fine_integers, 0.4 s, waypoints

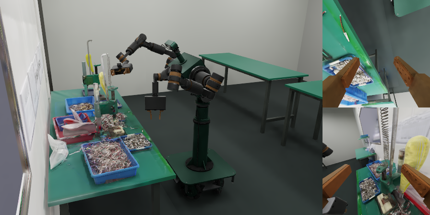R 701 117 401, 38 92 -7, 91 -39 -15, 72. L 488 260 110, 5 16 -99, -95 30 0, 52. Base. Camera 1022 1988 845, -30 -89 -34, -95 32 0
70073,11712,40122,-15974,-9047,-13441,7200,48791,25970,11036,-17728,24221,1445,5181,0,0,0

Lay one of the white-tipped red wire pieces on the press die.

70075,11709,40114,-15983,-9055,-13442,7200,48798,25968,11037,-17727,24220,1436,5054,1183,-1617,0
